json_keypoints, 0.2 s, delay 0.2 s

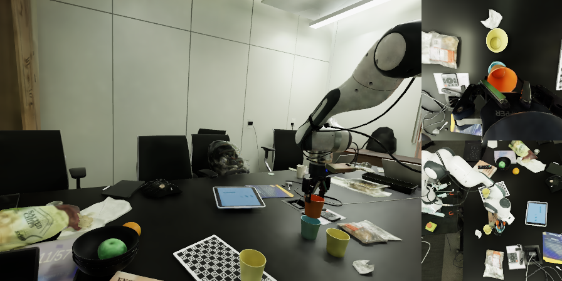R 592 -249 171, 0 0 -100, -1 100 0, 78. Camera 41 524 511, 89 -43 -13, -43 -90 6
{"arm": {"points": [592.3, -249.0, 291.0, 592.5, -298.3, 171.1, 591.9, -200.2, 170.9]}}

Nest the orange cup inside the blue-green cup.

{"arm": {"points": [598.1, -249.0, 284.7, 598.1, -278.0, 164.6, 597.9, -219.7, 164.7]}}
